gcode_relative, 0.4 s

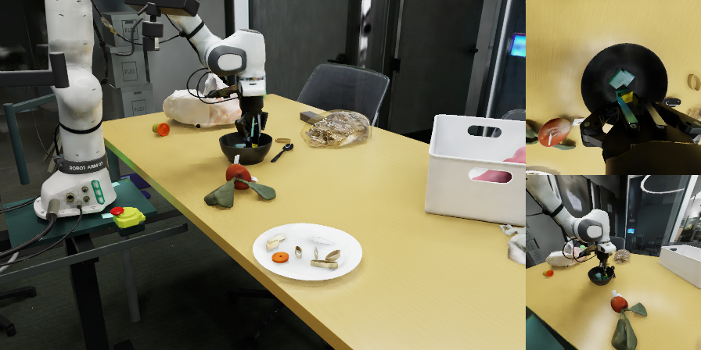R 485 -102 58, 1 1 -100, 94 35 1, 27. Camera -214 -1319 540, 48 79 -39, 85 -52 -1

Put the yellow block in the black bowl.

G91 G1 X-0.1 Y0.4 Z-0.1 A0.0 B0.0 C0.0 S0.0
